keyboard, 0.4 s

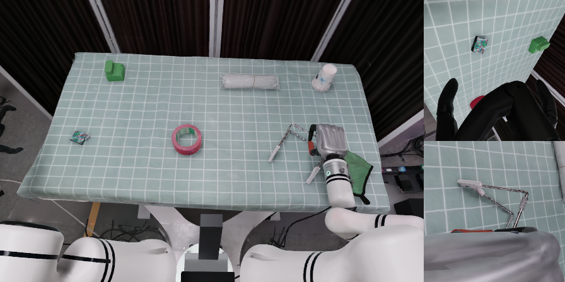R 330 763 379, -37 85 37, 14 -34 93, 0, tips -11 101 106, -24 108 138, -26 81 88, -40 81 72, -64 78 78. L -546 671 360, 43 74 51, -9 -53 84, 102, tips 34 72 136, 45 161 138, 40 80 82, 53 81 64, 67 81 50. Camera 865, 2 90 44, 100 -2 0

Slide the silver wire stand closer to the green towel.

R> d8 f20 w13
